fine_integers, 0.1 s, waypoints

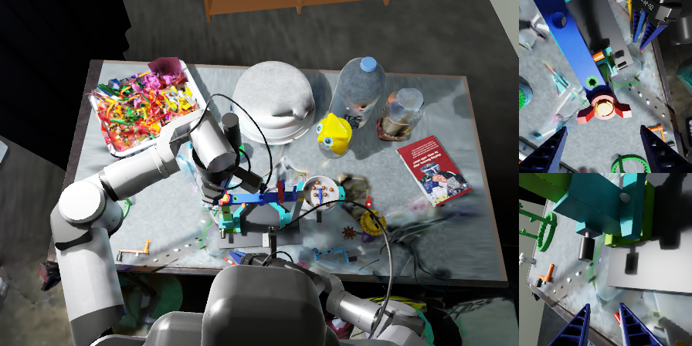R 323 57 50, 48 75 -45, 23 -60 -77, 28. L 423 88 323, -3 -8 -100, -95 31 1, 70. Camera 39 -12 1326, 40 0 -91, 5 -100 2
32270,5742,5050,-21083,257,-6817,2833,42281,8750,32323,17998,-24807,719,6979

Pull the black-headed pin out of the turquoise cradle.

34634,6470,6250,-20649,1285,-5903,2852,42245,8712,32262,18030,-24780,742,7124
